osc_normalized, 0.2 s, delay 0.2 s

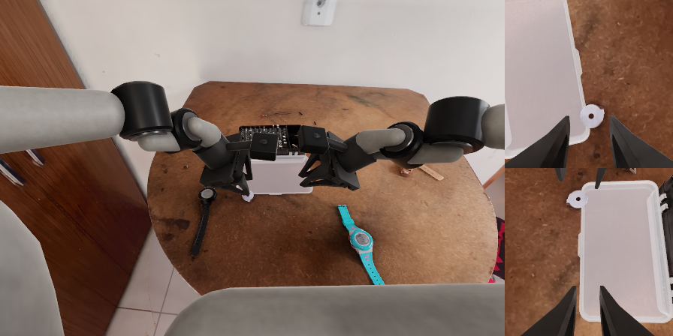R 392 -47 55, 13 64 -75, 98 0 18, 19. L 384 74 52, 2 -46 -89, -98 18 -11, 33. Base. Camera 66 58 443, 68 0 -73, -1 -100 -2

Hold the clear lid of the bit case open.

[0.012, -0.001, -0.024, 0.001, -0.016, 0.000, 0.69, 0.011, -0.003, -0.012, -0.004, -0.005, 0.006, 0.25, 0.000, 0.000, 0.000]
